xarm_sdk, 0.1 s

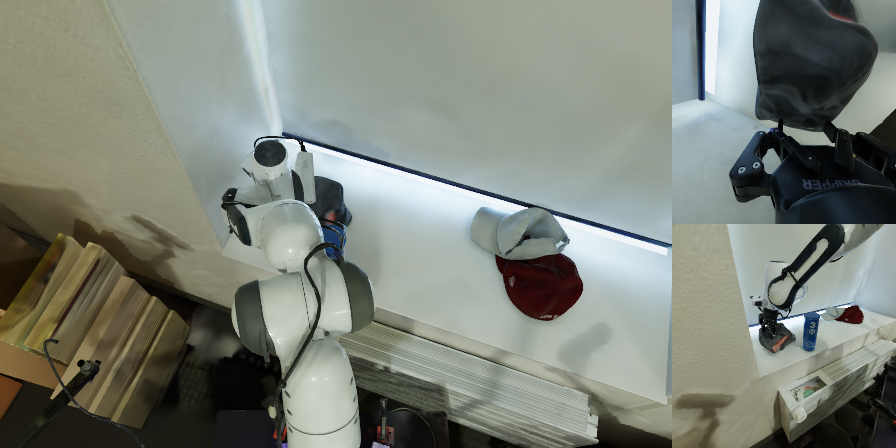R 718 172 94, 21 7 -97, -97 -7 -22, 71. Camera 35 1 1278, 46 0 -89, 2 -100 1
arm.set_servo_cartesian([717.6, 172.4, 94.1, -167.4, 2.9, -85.4])
arm.set_gripper_position(687)

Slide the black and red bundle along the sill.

arm.set_servo_cartesian([717.8, 177.5, 95.9, -168.3, 5.1, -87.5])
arm.set_gripper_position(682)
